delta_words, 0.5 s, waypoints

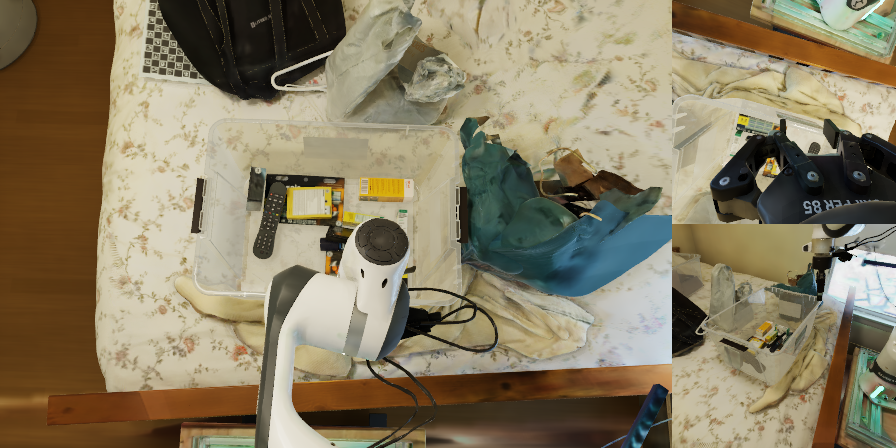R 33 1054 103, -7 99 -15, -96 -11 -27, 52. Camera 1423, 0 97 24, 100 0 0

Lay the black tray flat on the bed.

R right 37 down 105 away 126 tipaway 2 ccw 36 tipright 3 open 1
